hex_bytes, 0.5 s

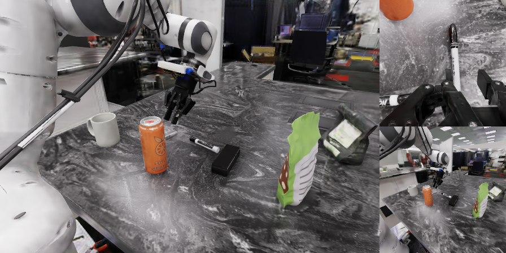R -76 325 683, -42 82 -39, -68 0 73, 38. Camera 397, -1 47 88, 100 3 0

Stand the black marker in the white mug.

7577E990A842805798912
